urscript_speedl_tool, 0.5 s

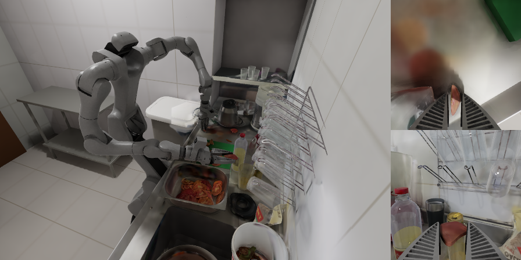R 183 667 724, 98 19 5, 6 -1 -100, 45. L 69 862 1276, -1 100 2, -79 0 -61, 22. Camera 878, 0 56 83, 100 0 0

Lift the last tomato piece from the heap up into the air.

speedl(in_tool([-0.001, 0.051, 0.001, -0.09, 0.00, 0.02]), a=5) # right
rq_move(168) # right
speedl(in_tool([0.001, 0.000, 0.001, -0.01, 0.00, -0.02]), a=5) # left
rq_move(223) # left
